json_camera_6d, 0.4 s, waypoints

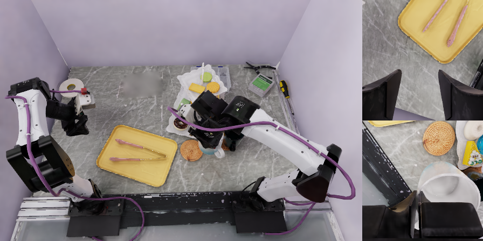R 80 81 794, -37 35 86, 45 -75 49, 5. L -355 16 857, 56 22 80, 37 79 -48, 60. Camera 941, 2 -53 -85
{"right": {"position": [0.080, 0.081, 0.794], "rotation": [-0.815, -0.567, -0.119, 0.448, -0.747, 0.490], "gripper": 0.005}, "left": {"position": [-0.355, 0.016, 0.857], "rotation": [0.739, -0.568, -0.361, 0.374, 0.793, -0.481], "gripper": 0.060}}

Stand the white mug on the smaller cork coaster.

{"right": {"position": [0.028, 0.114, 0.890], "rotation": [-0.856, -0.455, -0.247, 0.286, -0.813, 0.507], "gripper": 0.000}, "left": {"position": [-0.354, 0.016, 0.857], "rotation": [0.739, -0.569, -0.361, 0.374, 0.792, -0.483], "gripper": 0.060}}
